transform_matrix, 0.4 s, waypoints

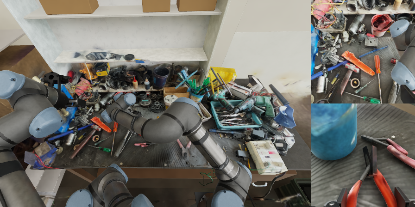R 453 99 15, -48 -47 -74, -71 70 1, 71. L 370 370 421, 47 1 -88, 2 -100 0, 87. Camera -42 -29 923, 65 2 -76, 1 -100 -2
right matrix: -0.521 -0.709 -0.475 0.453 -0.529 0.705 -0.472 0.099 0.670 0.005 -0.742 0.015; gripper: 0.071
left matrix: 0.880 0.018 0.474 0.370 0.015 -1.000 0.010 0.370 0.474 -0.001 -0.880 0.421; gripper: 0.087

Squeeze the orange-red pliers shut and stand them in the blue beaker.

right matrix: -0.521 -0.709 -0.475 0.455 -0.530 0.705 -0.471 0.099 0.669 0.006 -0.743 0.018; gripper: 0.019
left gripper: 0.088
